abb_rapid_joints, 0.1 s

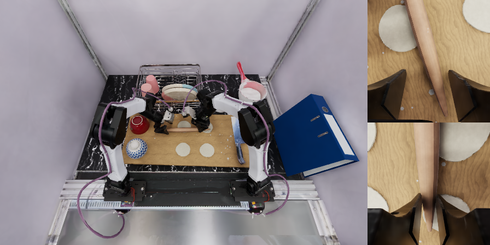R joints 29 120 87 -52 -28 -58, 318 -67 38, -15 45 -88, 99 0 -17, 22. L joints -15 115 73 -46 51 89, 323 104 42, -17 -76 -63, -97 25 -4, 65. Camera -121 11 854, 51 1 -86, 0 -100 -1
T_ROB_R: MoveAbsJ [29.1,119.9,86.9,-52.3,-28.0,-57.7], vmax, fine, tool0;
T_ROB_R: g_MoveTo 21.5;
T_ROB_L: MoveAbsJ [-15.5,114.9,73.4,-45.6,51.0,88.6], vmax, fine, tool0;
T_ROB_L: g_MoveTo 64.9;

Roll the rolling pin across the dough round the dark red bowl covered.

T_ROB_R: MoveAbsJ [28.9,119.8,86.7,-51.0,-27.3,-58.1], vmax, fine, tool0;
T_ROB_R: g_MoveTo 35.8;
T_ROB_L: MoveAbsJ [-15.5,114.8,73.3,-41.6,49.4,84.6], vmax, fine, tool0;
T_ROB_L: g_MoveTo 55.6;
